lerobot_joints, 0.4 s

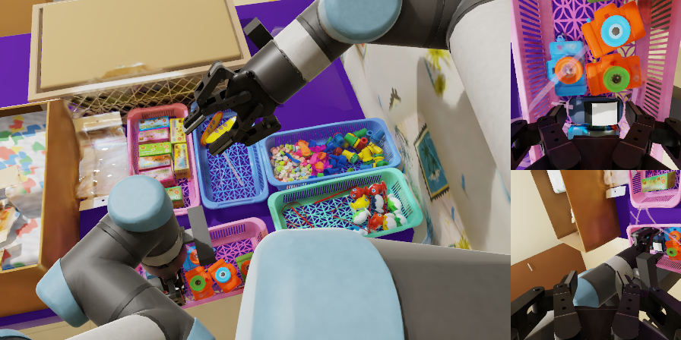R joints -193 -91 106 -63 -45 -30, 389 29 297, -31 79 -53, -17 -59 -79, 46. L joints -223 -97 153 -147 -90 37, 285 117 18, 0 0 -100, -98 -18 0, 69. Camera -2 -3 806, 54 -5 -84, -10 -99 0
{"right_j1.pos": -192.8, "right_j2.pos": -90.9, "right_j3.pos": 105.7, "right_j4.pos": -62.7, "right_j5.pos": -45.3, "right_j6.pos": -29.8, "right_grip.pos": 54, "left_j1.pos": -222.9, "left_j2.pos": -97.0, "left_j3.pos": 153.5, "left_j4.pos": -146.5, "left_j5.pos": -90.1, "left_j6.pos": 36.7, "left_grip.pos": 81}

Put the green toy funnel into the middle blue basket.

{"right_j1.pos": -192.8, "right_j2.pos": -90.9, "right_j3.pos": 105.7, "right_j4.pos": -62.7, "right_j5.pos": -45.3, "right_j6.pos": -29.8, "right_grip.pos": 54, "left_j1.pos": -222.9, "left_j2.pos": -105.3, "left_j3.pos": 150.2, "left_j4.pos": -134.9, "left_j5.pos": -90.1, "left_j6.pos": 36.5, "left_grip.pos": 81}
